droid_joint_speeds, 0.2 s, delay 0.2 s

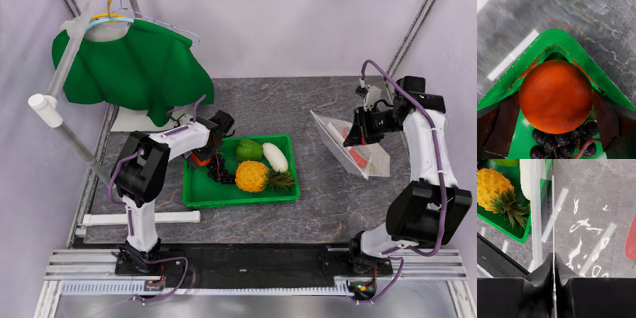R joints -13 85 82 -69 -38 -25, 298 -275 213, 36 55 -75, 41 -82 -40, 1. L joints -31 112 75 -45 -36 -78, 359 174 39, 39 45 -80, 77 -64 1, 83. Camera -178 10 942, 50 3 -87, 1 -100 -3

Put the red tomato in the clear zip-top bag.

[0.00, 0.00, 0.00, 0.00, 0.00, 0.00, 1.00, 0.00, 0.00, 0.00, 0.00, 0.00, 0.00, 0.49]
